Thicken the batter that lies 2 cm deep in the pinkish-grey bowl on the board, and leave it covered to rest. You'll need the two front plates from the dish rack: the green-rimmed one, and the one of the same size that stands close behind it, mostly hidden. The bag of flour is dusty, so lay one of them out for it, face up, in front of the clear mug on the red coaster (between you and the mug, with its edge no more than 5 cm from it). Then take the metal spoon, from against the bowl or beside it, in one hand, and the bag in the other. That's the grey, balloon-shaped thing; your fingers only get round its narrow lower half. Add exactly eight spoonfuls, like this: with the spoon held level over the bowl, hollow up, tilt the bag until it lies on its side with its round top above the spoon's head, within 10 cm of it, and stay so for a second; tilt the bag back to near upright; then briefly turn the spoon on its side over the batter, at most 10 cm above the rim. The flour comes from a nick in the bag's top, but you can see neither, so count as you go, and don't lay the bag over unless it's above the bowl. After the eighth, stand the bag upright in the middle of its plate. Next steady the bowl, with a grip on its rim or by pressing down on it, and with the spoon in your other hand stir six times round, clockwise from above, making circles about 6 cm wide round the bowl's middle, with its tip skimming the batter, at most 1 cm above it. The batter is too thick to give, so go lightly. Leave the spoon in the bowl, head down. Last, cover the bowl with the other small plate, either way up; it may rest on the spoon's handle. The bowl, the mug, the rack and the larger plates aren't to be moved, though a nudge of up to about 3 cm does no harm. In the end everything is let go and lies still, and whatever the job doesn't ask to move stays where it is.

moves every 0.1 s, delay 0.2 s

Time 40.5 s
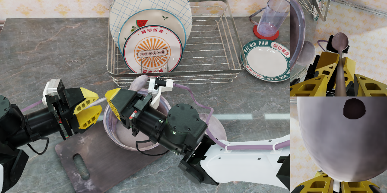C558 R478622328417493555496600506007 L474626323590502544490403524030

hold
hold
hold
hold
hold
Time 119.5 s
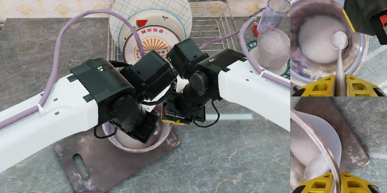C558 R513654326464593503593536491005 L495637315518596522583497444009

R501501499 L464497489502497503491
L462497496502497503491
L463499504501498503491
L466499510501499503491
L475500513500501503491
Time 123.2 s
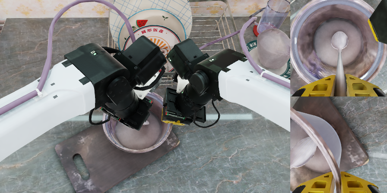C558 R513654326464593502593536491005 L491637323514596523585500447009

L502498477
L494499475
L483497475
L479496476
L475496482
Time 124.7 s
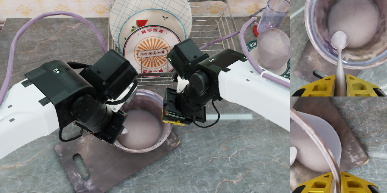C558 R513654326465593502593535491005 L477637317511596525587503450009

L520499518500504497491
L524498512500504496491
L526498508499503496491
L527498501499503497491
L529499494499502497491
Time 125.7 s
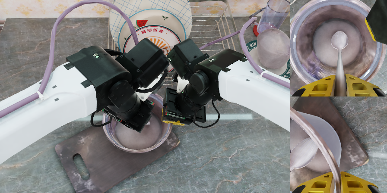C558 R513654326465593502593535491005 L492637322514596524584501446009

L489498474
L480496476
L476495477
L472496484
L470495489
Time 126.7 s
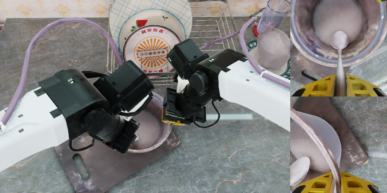C558 R513654326465594502593535490005 L483637312513596524586501449009

L491499517499504498491
L501499519499505497491
L510499521499505497491
L518499519499505497491
L522499516500504497491
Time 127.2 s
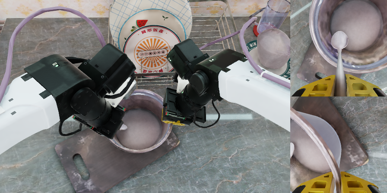C558 R513654326465594502593535490005 L477637320511596525586503450009

L523498510500503497491
L522498504499503497491
L520498500499502497491
L513499498499501498491
L509500496
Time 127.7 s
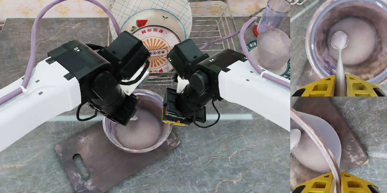C558 R513654326465594502593535490005 L484637326512596525585503448009

L508500495
L510500494
L510500494
L510500494
L508500496
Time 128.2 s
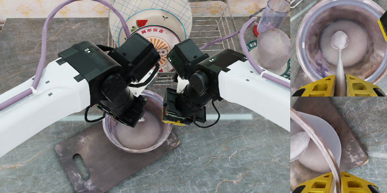C558 R513654326465594502593535490005 L488637325513596524585502447009

L505500497
L502500499
hold
hold
L503499496
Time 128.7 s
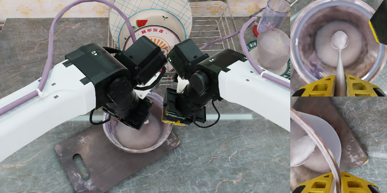C558 R513654326465594502593535490005 L491637323514596524585501447009

L506499492
L508498483
L507498477500500499491
L499498474
L489498472
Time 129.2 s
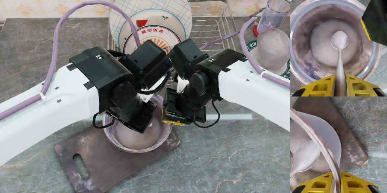C558 R513654326465594502593535490005 L493637321515596524584500446009

L478496474
L473496476
L469495485
L468495492
L468496502
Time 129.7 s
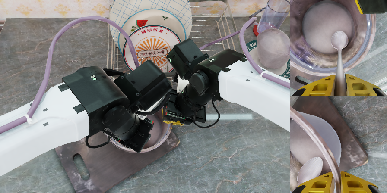C558 R513654326465594502593535490005 L490637311514596523584500446009

L468498509
L474499516
L481500518500504499491
L492499520500505498491
L502499523500505497491
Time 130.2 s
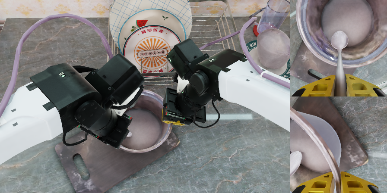C558 R513654326465594502593535490005 L479637315512596524587502450009

L515499523500505497491
L522499522500505497491
L527498515500504497491
L530498509500504497491
L529498498500503497491
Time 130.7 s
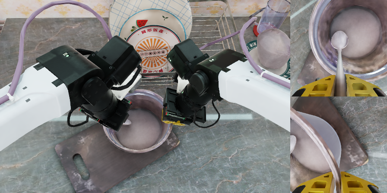C558 R513654326465594502593535490005 L480637324511596524586503449009

L529499489499502497491
L523499481
L518497478
L509498475
L501498473
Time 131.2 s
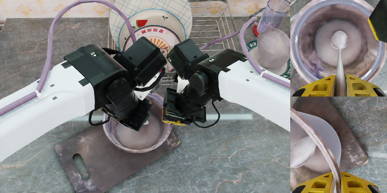C558 R513654326465594502593535490005 L491637322514596524584501446009

L489498474
L479496474
L471495479
L468495484
L467496494
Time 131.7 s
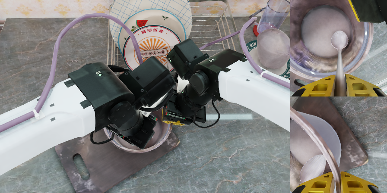C558 R513654326465594502593535490005 L492637313515596522584500446009

L467496501
L469498512
L474500515
L484500518501504499491
L492500520501505499491
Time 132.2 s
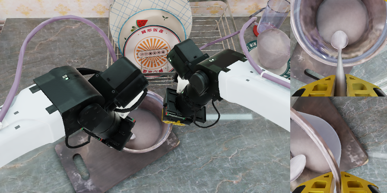C558 R513654326465594502593535491005 L481637313513596524586501450009

L504500522500505498491
L514499525500505497491
L523499521500504497491
L527498515500504496491
L530498506500503496491
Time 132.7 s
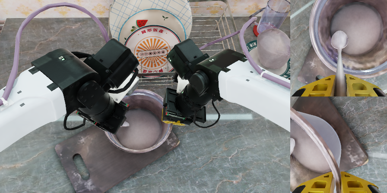C558 R513654326465594502593535491005 L479637322511597524586503449009

L531498499500502497491
L529498488500502497491
L525498483
L514498486
L507498487
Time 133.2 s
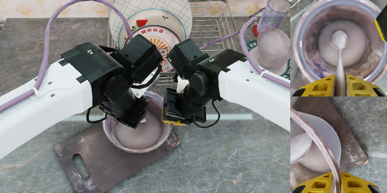C558 R513654326465594502593535491005 L490637323514596524584501446009

L502498487
L500498484
L498498486
L493499487
L489497489
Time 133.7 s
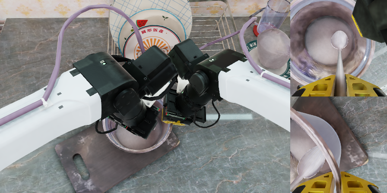C558 R513654326465594502593535491005 L495637318515596523584500446009

L488496488
L489496487
L489496487
L489495487
L490495490
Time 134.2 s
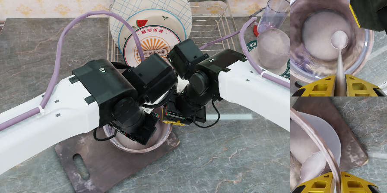C558 R513654326465594502593535491005 L494638315514596523585500447009

L492495493
L492496495
L492496495
L492496495
L493495495
L495495497
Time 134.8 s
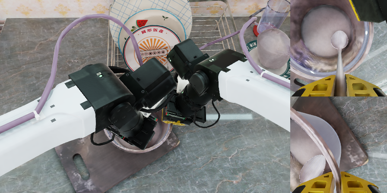C558 R513654326465594502593535491005 L493638313514596523585500447009

L497497498
L498500499
hold
hold
hold
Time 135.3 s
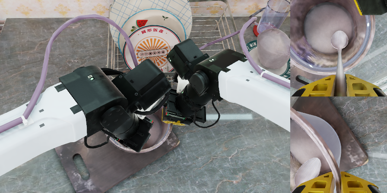C558 R513654326465594502593535491005 L491636312515596524585500447009

hold
R500500500500500500516
R500500500500500500516
R497497501499500502512
R490492505500501506500
R488490505500502507500
R488490506500502507500
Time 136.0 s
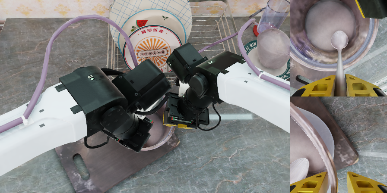C558 R516657325471596502596529492020 L491636312514596524585500447009

R489485506500502507500 L501501501501498499491
R490480505500501507500 L502502501503496499491
R492469505501501507500 L504503501505492499491
R492459505502501507500 L507502503508488498491
R494456510505499508500 L509501506510486497491
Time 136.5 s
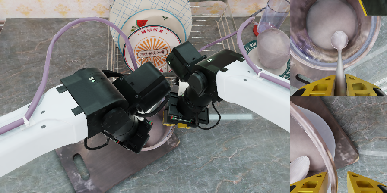C558 R516656324472596500596528492020 L490638311513596524586502448009

R497456512506497508500 L508501508511484497491
R501461520510491509500 L507502509511483497491
R504464527514487511500 L507502510512482497491
R504469534518482512500 L507503510512482497491
R504471538520479513500 L507504510512482497491
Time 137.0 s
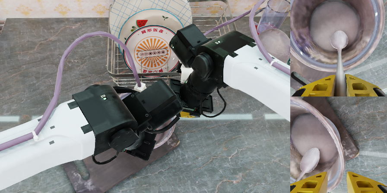C558 R517646328470595502595530496020 L492639310508593535592506461009

R501470542523477514500 L507506510511482498491
R499471545525476514500 L507508510511482498491
R497473548526475514500 L507511510511482499491
R496474550527474515500 L507513510511482500491
R496473552527474515500 L506514510511482501491
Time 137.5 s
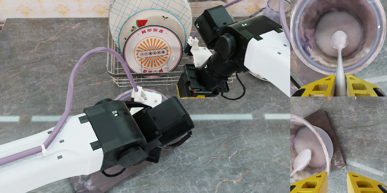C558 R524641338463592508591535521020 L494638310503588547598507480009

R497471552528474515500 L506513510511482501491
R496470552529474515500 L506510510511482500491
R497469550529474515500 L507507510511482499491
R497469549530474515500 L507504510512483499491
R498468549530474515500 L507503510512483500491
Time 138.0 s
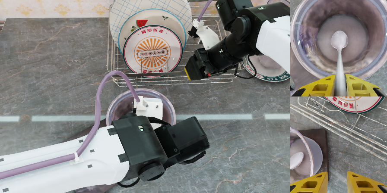C558 R529639353451586514578536551020 L495643310493582556600509500009

R499468548530474515500 L504505508511483501491
R499467547529474515500 L502506507510484502491
R500469543528474514500 L499507507509486503491
R500471538526474513500 L498507507508488504491
R498475523520480511500 L497505507506491505491
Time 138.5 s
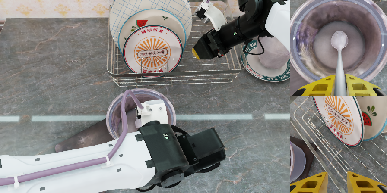C558 R533636370438576520557527577020 L499644311485576563598503519009

R494480518517482511500 L496506507505493505491
R491485514514484510500 L496506506504495505491
R490485516513487510500 L496507506503497505491
R490490511510491509500 L496508506503498506491
R490491506508494508500 L496508506502498506491
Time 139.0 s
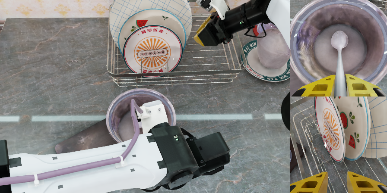C558 R533634380429568519538515591020 L499645312481573565596500528009

R490490507508496508500 L496509506502498506491
R489492507507496508500 L497510506502499506491
R487492508507496508500 L496510506502499507491
R487491510508496508500 L496511506502499506491
R487494511508496507500 L496511506501499506491
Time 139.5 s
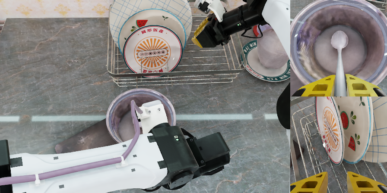C558 R533637380428567516535515593020 L499645312480573566596500529009

R486494511508496507500 L496512506501499506491
R487492509508497507500 L497512506501499506491
R487489509508497507500 L497512505501499506491
R488488507508497507500 L497512505501499506491
R488484507508497507500 L498511505501499506491
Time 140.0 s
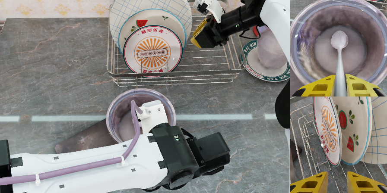C558 R532639381427567516534515593020 L499645312480572566596500529009

R488485507508497507500 L498509504501499505491
R489484506507497507500 L498503503501500503491
R492487504505498505500
R496490503504499503500
R499492502503500502500
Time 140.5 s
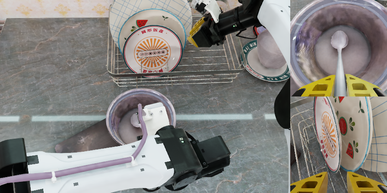C558 R530638383424563517532512594020 L498648313476570567596505529009

R500494501
R501495499
R501493499
R502493499
R502492499
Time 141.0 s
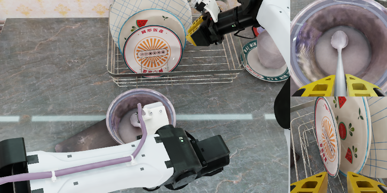C558 R529638384423561518531511595020 L498648313476570567595505529009

R501492499
R501493499
R501497500
hold
R501503501
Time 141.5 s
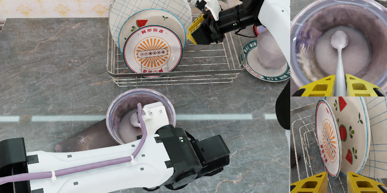C558 R529635383422560519531510595020 L498648313476570567595505529009

R501503501
R501503501
R501503501
R501503500
R501503501
R501503501
R501503501
R497505501 L500500500500500500514
R494508502 L500499500500500500512
R489511504 L500499500500500500510
R484515505
